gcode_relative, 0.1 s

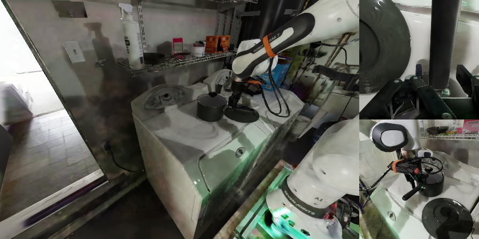R 426 -174 107, 0 -2 -100, -24 97 -2, 52. Camera 78 476 493, 65 -49 -58, -59 -81 1

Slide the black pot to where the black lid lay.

G91 G1 X0.0 Y0.0 Z0.0 A0.0 B0.0 C0.0 S53.1
